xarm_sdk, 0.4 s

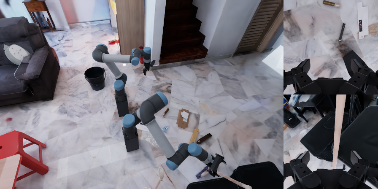R 523 -852 575, 66 -47 -58, -74 -53 -41, 85. L 334 256 624, 1 1 -100, -65 -76 -1, 85. Camera -94 -995 1653, 19 66 -73, 96 -28 0
right.set_servo_cartesian([522.8, -851.6, 574.8, -144.7, -44.5, -80.6])
right.set_gripper_position(849)
left.set_servo_cartesian([333.8, 255.7, 624.0, -179.2, 0.3, -40.8])
left.set_gripper_position(850)

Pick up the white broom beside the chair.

right.set_servo_cartesian([517.5, -862.9, 569.8, -144.3, -45.6, -81.1])
left.set_servo_cartesian([333.7, 255.8, 623.9, -179.2, 0.3, -40.8])
